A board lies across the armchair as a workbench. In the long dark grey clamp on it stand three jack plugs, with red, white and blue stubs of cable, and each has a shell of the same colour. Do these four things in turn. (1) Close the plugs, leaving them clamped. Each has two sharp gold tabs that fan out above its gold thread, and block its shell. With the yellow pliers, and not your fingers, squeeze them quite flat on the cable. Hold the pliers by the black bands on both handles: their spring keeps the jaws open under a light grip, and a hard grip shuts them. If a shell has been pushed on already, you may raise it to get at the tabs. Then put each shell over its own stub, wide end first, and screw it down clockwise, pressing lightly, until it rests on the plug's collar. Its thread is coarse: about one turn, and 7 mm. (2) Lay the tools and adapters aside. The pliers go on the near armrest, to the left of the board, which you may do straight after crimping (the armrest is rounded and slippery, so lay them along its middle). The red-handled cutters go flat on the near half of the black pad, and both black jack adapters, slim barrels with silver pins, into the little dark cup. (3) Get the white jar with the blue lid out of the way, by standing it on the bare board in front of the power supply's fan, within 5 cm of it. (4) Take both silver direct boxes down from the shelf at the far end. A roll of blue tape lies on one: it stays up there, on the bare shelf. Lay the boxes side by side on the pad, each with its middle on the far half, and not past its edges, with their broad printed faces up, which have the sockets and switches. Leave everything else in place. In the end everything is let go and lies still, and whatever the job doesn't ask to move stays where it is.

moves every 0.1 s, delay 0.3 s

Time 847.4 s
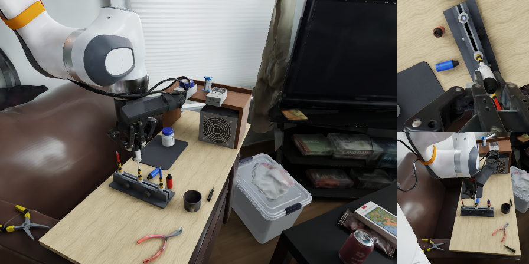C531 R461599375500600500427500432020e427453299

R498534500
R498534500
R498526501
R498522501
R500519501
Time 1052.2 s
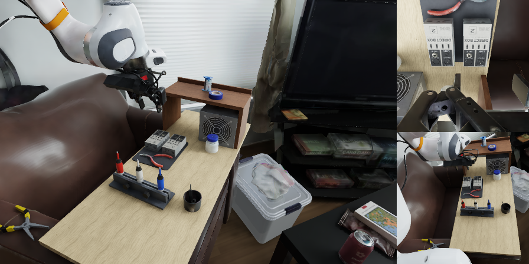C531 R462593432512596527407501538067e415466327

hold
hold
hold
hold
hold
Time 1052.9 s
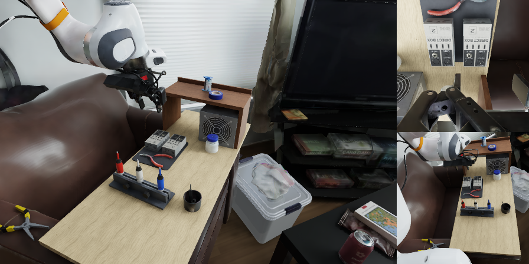C531 R462593432512596527407501538067e415466327

done
